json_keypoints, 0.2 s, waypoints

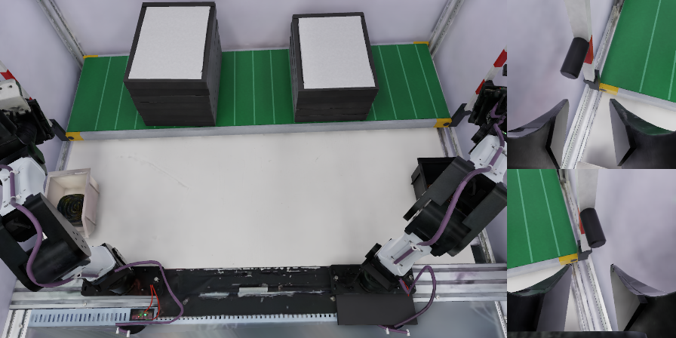R 374 -595 208, 90 -28 -34, -26 -96 11, 43. L 353 527 202, 86 34 -37, 33 -94 -9, 44. Camera -177 -51 953, 46 3 -89, 0 -100 -4
{"right": {"points": [266.5, -561.2, 249.0, 382.1, -564.8, 204.2, 365.8, -625.1, 211.1]}, "left": {"points": [249.2, 485.9, 246.8, 363.5, 497.1, 199.6, 342.4, 556.8, 205.4]}}

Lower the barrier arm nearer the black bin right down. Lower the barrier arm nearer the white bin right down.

{"right": {"points": [300.5, -568.6, 255.5, 417.1, -577.9, 213.7, 397.4, -638.5, 221.4]}, "left": {"points": [281.9, 506.1, 257.1, 398.0, 518.8, 214.9, 376.8, 578.6, 223.1]}}
